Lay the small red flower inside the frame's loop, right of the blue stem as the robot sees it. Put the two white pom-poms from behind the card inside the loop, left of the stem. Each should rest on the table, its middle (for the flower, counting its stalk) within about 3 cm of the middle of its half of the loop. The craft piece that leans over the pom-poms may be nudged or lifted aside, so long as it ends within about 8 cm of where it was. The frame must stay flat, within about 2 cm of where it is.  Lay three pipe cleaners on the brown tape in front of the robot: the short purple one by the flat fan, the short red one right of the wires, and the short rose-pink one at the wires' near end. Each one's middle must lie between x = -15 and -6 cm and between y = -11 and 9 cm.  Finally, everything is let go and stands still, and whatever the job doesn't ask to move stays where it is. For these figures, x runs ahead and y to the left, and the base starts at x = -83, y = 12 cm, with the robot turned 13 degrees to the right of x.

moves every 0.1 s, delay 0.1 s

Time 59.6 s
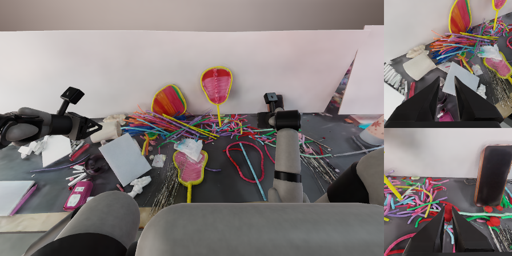C546 R576615374494567574600499509013e561605263 L414588337531569565591498458030e413571225

R484506467498487500500
R484510467496488500500
R484512466495488499500
R486511471495489499500
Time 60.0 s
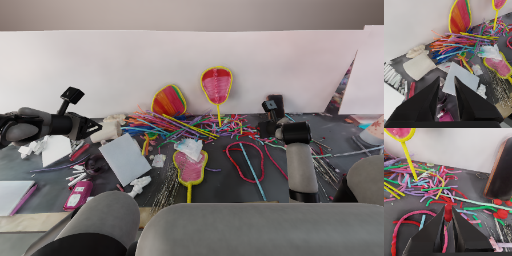C546 R570617362482569570596498526013e569607251 L414588337531569565591498458030e413571225

R486518473492492498500
R488521475490494496500
R489520477491495496500
R495514483493496497500
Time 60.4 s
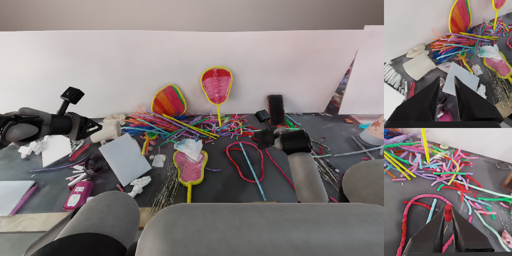C546 R564624351477576560593499537013e576606245 L414588337531569565591498458030e413571225

R496513490495498498500
R498513494497499499500
R498513495498499499500
R501514495
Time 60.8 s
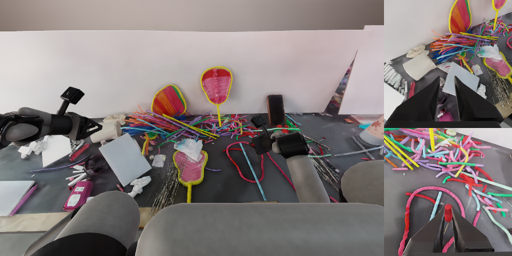C546 R562628347476580555591500540013e578605243 L414588337531569565591498458030e413571225

R500511497498499499500
R500509498
R500509498498500499500
R499509498
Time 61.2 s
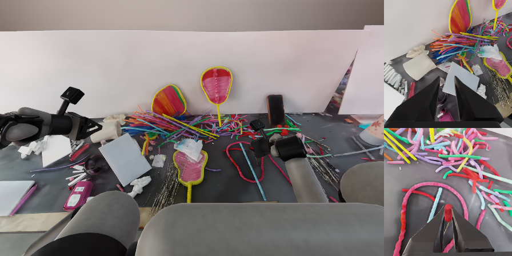C546 R562632346476581553591500541013e578605242 L414588337531569565591498458030e413571225

R500509497499500499500
R500505498499500499519
R500503500499500499519
R502501501500500499513
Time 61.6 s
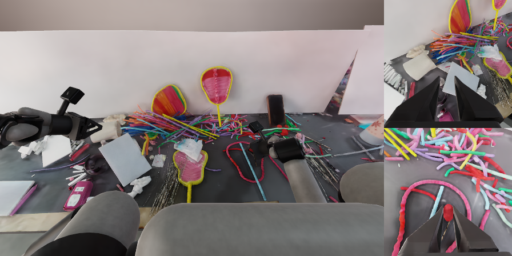C546 R561634345476582552591500542024e578605241 L414588337531569565591498458030e413571225

R503501501e496501500
R502501501
R500500500
R498501500
